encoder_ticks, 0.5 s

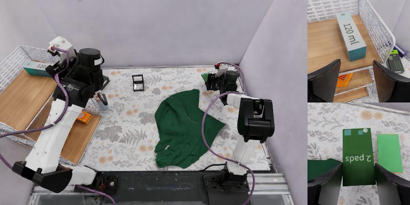R joints -6 114 67 23 -18 -7, 541 -312 106, 90 22 -39, 23 -97 0, 52. L joints -22 80 100 -47 -80 -24, 313 354 451, 51 86 -7, 86 -52 -2, 60. Camera -121 7 903, 55 2 -84, 0 -100 -3
1982,3342,2806,2306,1846,1966,52,1793,2956,3191,1515,1137,1769,60

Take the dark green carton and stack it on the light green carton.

1937,3426,2884,2305,1834,1958,12,1843,2994,3217,1484,1131,1725,59
